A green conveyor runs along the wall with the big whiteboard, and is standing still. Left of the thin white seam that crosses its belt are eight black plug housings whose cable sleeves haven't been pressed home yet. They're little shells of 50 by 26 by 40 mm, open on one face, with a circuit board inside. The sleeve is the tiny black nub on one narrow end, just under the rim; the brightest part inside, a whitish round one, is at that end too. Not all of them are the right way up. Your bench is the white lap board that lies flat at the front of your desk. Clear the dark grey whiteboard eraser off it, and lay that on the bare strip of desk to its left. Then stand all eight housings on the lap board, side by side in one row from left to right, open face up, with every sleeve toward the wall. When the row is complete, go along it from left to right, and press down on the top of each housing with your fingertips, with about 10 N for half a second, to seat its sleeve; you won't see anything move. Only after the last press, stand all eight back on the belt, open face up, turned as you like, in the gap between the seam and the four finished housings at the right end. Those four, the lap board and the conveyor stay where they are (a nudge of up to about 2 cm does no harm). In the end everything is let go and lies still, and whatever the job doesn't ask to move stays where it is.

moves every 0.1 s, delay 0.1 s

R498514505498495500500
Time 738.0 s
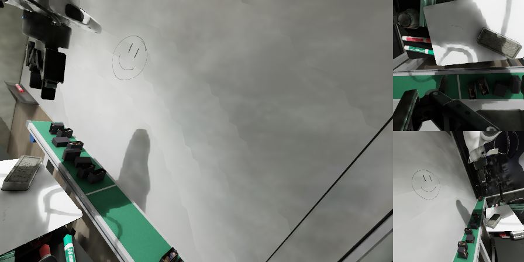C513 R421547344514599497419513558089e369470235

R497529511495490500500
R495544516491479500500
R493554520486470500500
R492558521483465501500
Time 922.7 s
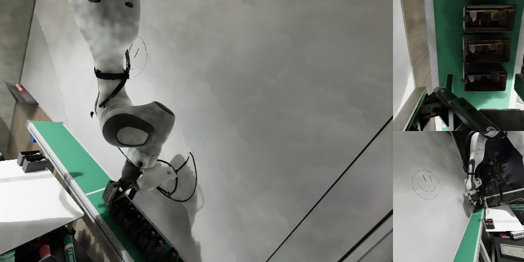C513 R485609360500600500450500414077e423461306

R425481499
R411488498498500499500
R407492496
R408493496
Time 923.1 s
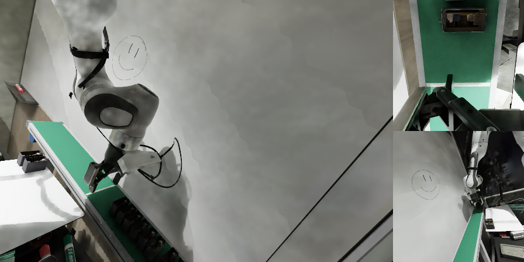C513 R464605363497600499451498413077e414457301

R412494497500500497500
R415494498500500496500
R416494499501500496500
R424495500501501496500
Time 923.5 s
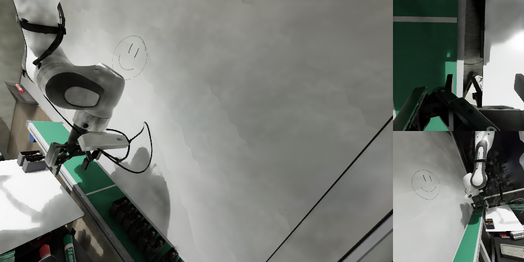C513 R436605364496600496452495412077e404454296

R432497501502501497500
R451501500503502497500
R467504500503503498500
R484504499503503498500
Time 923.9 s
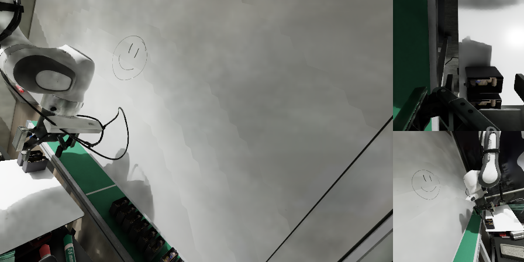C513 R415604365498600495454495411077e398453293

R495502500503503498500
R499501501503503498500
R500500501502503498500
R500500501502503498500
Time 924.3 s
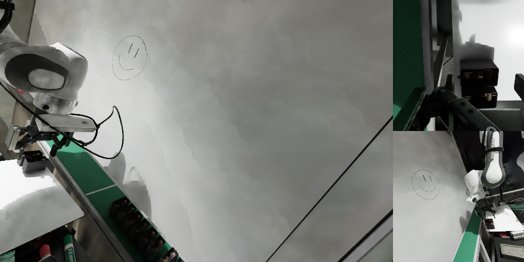C513 R412605364498600496453495412077e397453293

R501508502502501498500
R501516503502499498500
R501521501
R501524501
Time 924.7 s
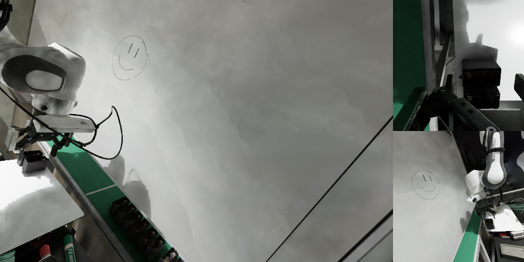C513 R412606365499600498452498412077e398453294

R502519501500499500489
R503513501500499500489
R504507502500499499492
R504504503
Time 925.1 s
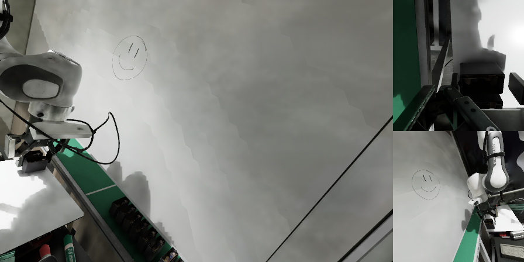C513 R411611365499600498453497412066e399454299

R505502503
R505502503
R504502502
R504502502
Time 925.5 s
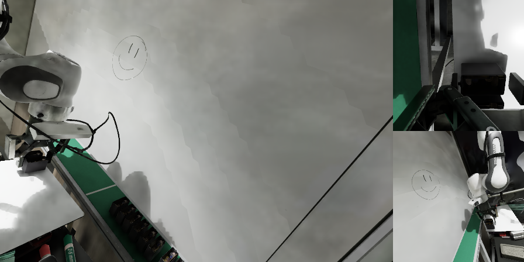C513 R412611365499600498454498411066e400454300

R502502502
R501501502
R500500501500500501460
R500499501500500500460
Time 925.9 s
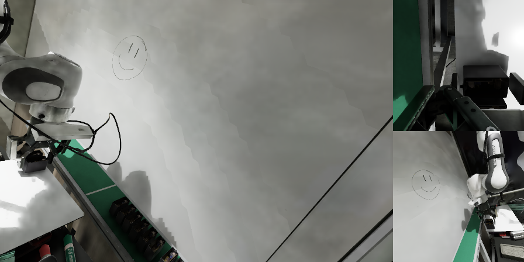C513 R412612365500600498454498411064e400454300

R500499500500500500460
R500499499500500500460
R503492497500500500460
R507485494500500500460
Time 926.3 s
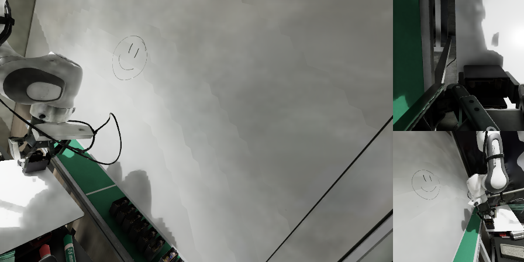C513 R412612365500600498454498411051e400454300

R525482493
R542480492
R562483493500501501490
R574487495
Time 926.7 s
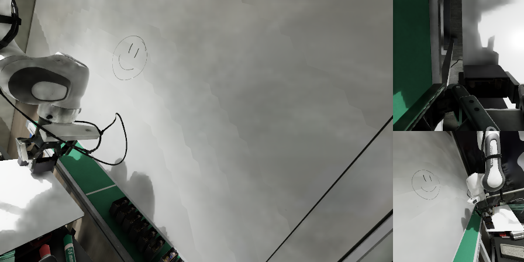C513 R423609365500600499452500412051e402454298

R581492497499501501490
R583495500
R582499502499499501490
R582502503
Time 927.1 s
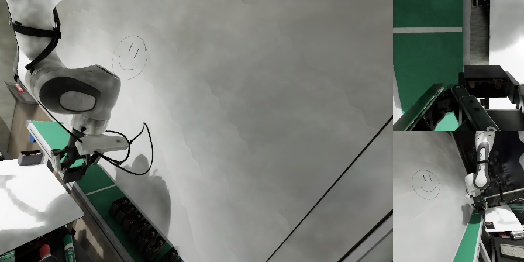C513 R446606364501600501449501414051e407454298

R577505503498499501490
R572507504
R556512503
R542516502499498503490
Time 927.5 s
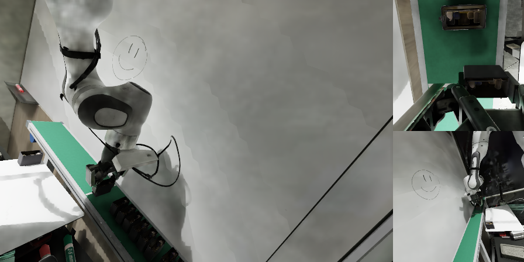C513 R470606364503600501448502415051e416458303

R523517502499498503490
R510515502499498503490
R501509504500498503490
R498504505
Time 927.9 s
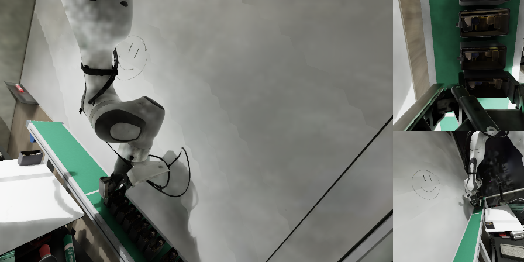C513 R479611363502600499448500415051e422461307

R497500505
R497498504
R496498504
R496498504
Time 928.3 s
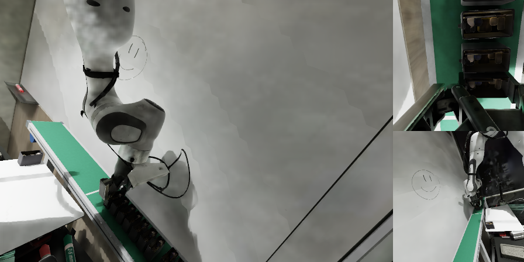C513 R480612363501600499448500414051e423462308

R496498503
R497498502
R497498501
R498499500
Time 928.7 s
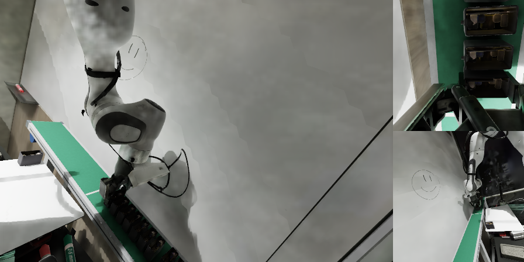C513 R479612364500600500449500414051e423462308

R498499499
R499499499
hold
hold
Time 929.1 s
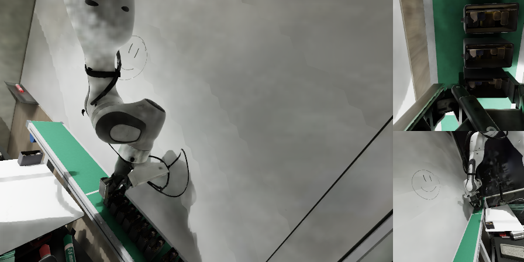C513 R479612364500600500449500414051e423462308

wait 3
R500501500
R500504500
R500504500500500500527
R500504500500500500527
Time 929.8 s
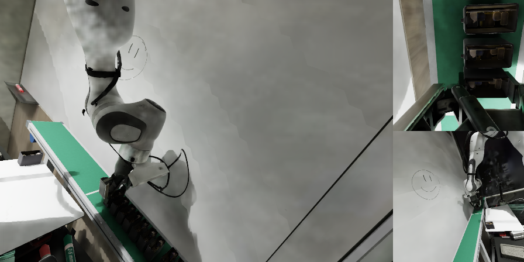C513 R479612364500600500449500414051e423462308

R500504500500500500527
R500504500500500500518
R500503500500500500509
R500503500
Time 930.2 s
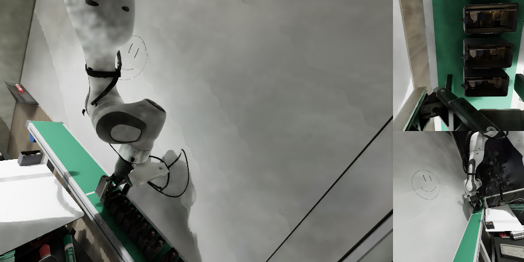C513 R479612364500600500449500414077e423462308

R499492499
R498482498
R484475498
R471469498
R445473499
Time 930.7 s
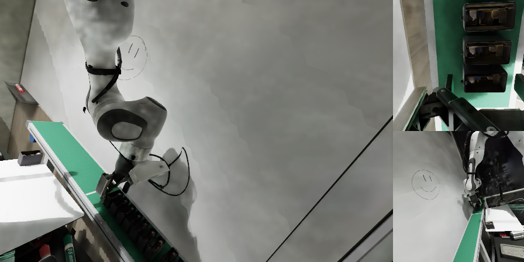C513 R478610364499600500450500414077e421461307

R424479499499500499500
R408486499
R403490498
R405492497499500497500
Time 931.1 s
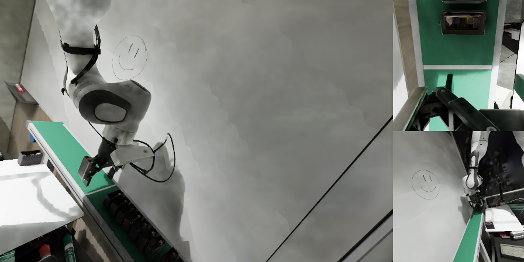C513 R457605367497600499451498413077e412456302

R409492497500500497500
R412493498500500496500
R414494500501501496500
R421495501502502497500
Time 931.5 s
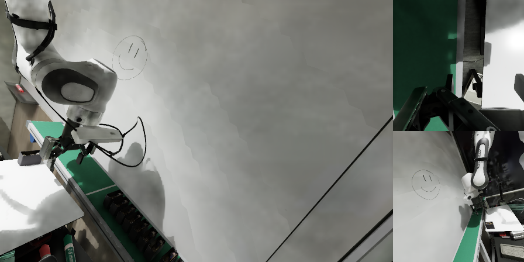C513 R428605368497600496453495412077e403454297

R428496501502502497500
R448500500503502498500
R464503500503503498500
R482503499503503498500
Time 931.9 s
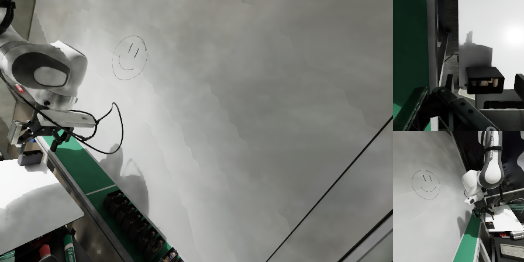C513 R407605369498600496454495411077e397453295

R492502499502503499500
R497501500502503499500
R498501500502503499500
R498501500502503499500
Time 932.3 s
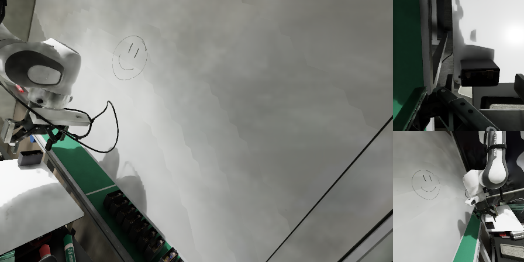C513 R404605369498600496454495411077e396453295

R498501500502503499500
R498501500
hold
hold
